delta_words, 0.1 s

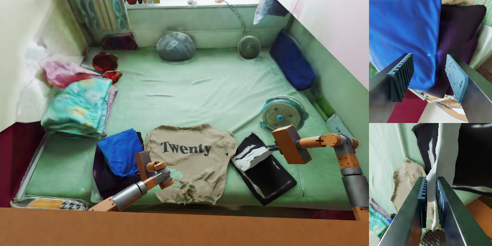R 425 761 429, -23 88 41, 43 47 -77, 9. L -250 887 370, -52 81 28, 32 49 -81, 38. Base. Camera 1009, 0 79 61, 100 1 0

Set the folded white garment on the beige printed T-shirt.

R down 2 near 2 tipaway 0 close 9 L down 2 away 1 tipaway 0 close 1 B500500500
